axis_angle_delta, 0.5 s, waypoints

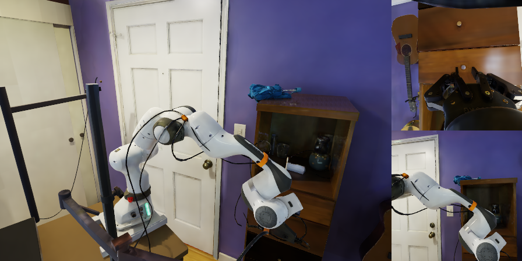R 457 -553 -438, 88 23 -41, -24 97 1, 43. Camera -383 -922 184, 61 73 -31, 77 -64 0

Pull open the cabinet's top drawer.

position: 1.2 0.0 -1.4; rotation: -0.38 0.24 0.89 0.9; gripper: 4.3
